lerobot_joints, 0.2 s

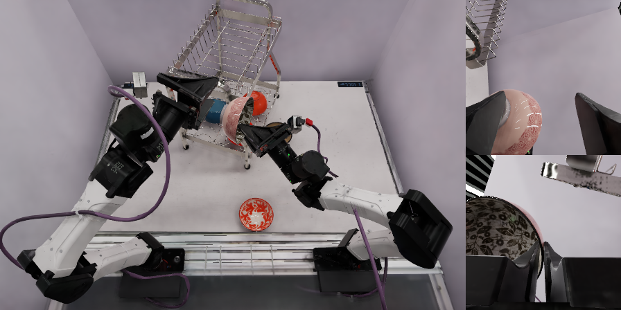R joints 48 74 37 59 8 83, 266 12 367, 72 60 35, 32 17 -93, 5. L joints -40 59 78 -16 -13 -74, 267 92 498, 89 -45 5, -16 -21 96, 84. Camera -177 25 969, 51 2 -86, 0 -100 -3
{"right_j1.pos": 48.3, "right_j2.pos": 74.4, "right_j3.pos": 36.7, "right_j4.pos": 59.1, "right_j5.pos": 8.3, "right_j6.pos": 83.1, "right_grip.pos": 6, "left_j1.pos": -39.8, "left_j2.pos": 58.8, "left_j3.pos": 78.0, "left_j4.pos": -16.3, "left_j5.pos": -12.6, "left_j6.pos": -73.9, "left_grip.pos": 99}

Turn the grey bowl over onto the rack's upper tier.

{"right_j1.pos": 47.1, "right_j2.pos": 75.8, "right_j3.pos": 36.6, "right_j4.pos": 69.8, "right_j5.pos": 9.5, "right_j6.pos": 87.0, "right_grip.pos": 0, "left_j1.pos": -41.4, "left_j2.pos": 58.2, "left_j3.pos": 76.3, "left_j4.pos": -16.8, "left_j5.pos": -13.1, "left_j6.pos": -75.6, "left_grip.pos": 100}
